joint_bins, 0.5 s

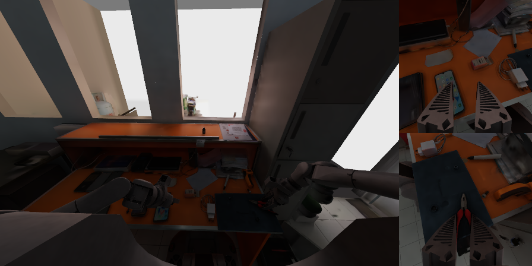R joints -40 -76 -79 -87 27 -14 45, 191 -372 26, 12 31 -94, 93 -36 0, 42. L joints 91 55 21 -128 -86 52 46, 178 185 82, 48 -15 -87, -27 -96 1, 72. Base. Camera -232 24 735, 89 1 -46, 1 -100 0

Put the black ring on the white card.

128 128 128 128 128 129 128 0 95 102 164 136 149 145 123 131 128 128 128
